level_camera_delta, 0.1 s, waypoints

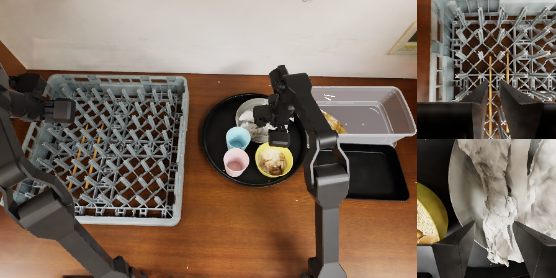R 220 771 413, 0 100 -2, 10 2 99, 45. L -438 606 376, 0 92 38, 100 1 -3, 13. Camera 805, -1 90 44, 100 1 0

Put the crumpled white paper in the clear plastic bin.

R500500501500500500465 L501500500501500500499
